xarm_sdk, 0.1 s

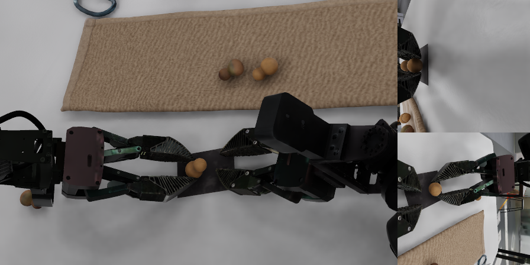R 396 89 10, 13 91 -40, 99 -14 0, 20. L 383 137 16, 15 -79 -59, 98 18 2, 22. Camera 149 -211 710, 35 41 -84, 14 -91 -39
right.set_servo_cartesian([395.8, 88.9, 10.0, 179.7, -66.2, 82.1])
right.set_gripper_position(175)
left.set_servo_cartesian([383.1, 136.8, 16.4, 178.4, 53.5, 98.8])
left.set_gripper_position(196)

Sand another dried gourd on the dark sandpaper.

right.set_servo_cartesian([392.2, 85.7, 1.2, 181.0, -65.2, 80.8])
right.set_gripper_position(169)
left.set_servo_cartesian([395.8, 146.0, 15.8, 176.8, 52.6, 99.0])
left.set_gripper_position(0)
